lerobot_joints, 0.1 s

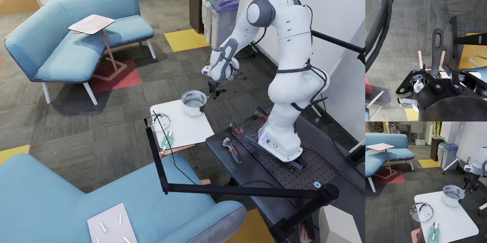R joints -10 37 7 -131 -16 167 -66, 505 -2 99, 0 0 -100, -97 25 0, 61. Camera -330 743 1057, 57 -34 -75, -52 -86 0
{"j1.pos": -9.8, "j2.pos": 37.4, "j3.pos": 6.9, "j4.pos": -130.5, "j5.pos": -16.1, "j6.pos": 166.5, "j7.pos": -65.5, "grip.pos": 71}

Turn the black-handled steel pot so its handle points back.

{"j1.pos": -9.9, "j2.pos": 37.0, "j3.pos": 6.9, "j4.pos": -130.9, "j5.pos": -15.9, "j6.pos": 166.5, "j7.pos": -65.7, "grip.pos": 70}
